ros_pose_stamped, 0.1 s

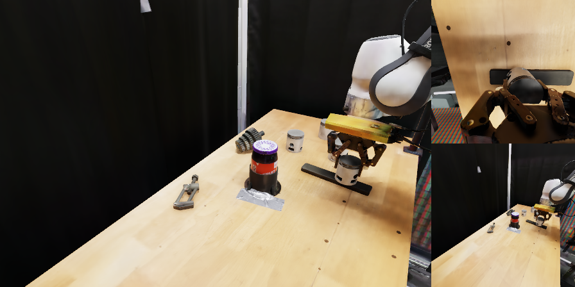R 480 -87 54, -1 0 -100, 100 -6 -1, 58. Camera 412 612 475, 53 -69 -48, -80 -60 -3
pose: {position: {x: 0.4804, y: -0.0868, z: 0.0538}, orientation: {x: -0.729, y: -0.684, z: 0.004, w: 0.001}}
gripper: {position: 0.0581}

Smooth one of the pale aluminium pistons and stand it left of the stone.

pose: {position: {x: 0.4301, y: -0.0811, z: 0.0497}, orientation: {x: -0.732, y: -0.681, z: 0.020, w: 0.020}}
gripper: {position: 0.0171}
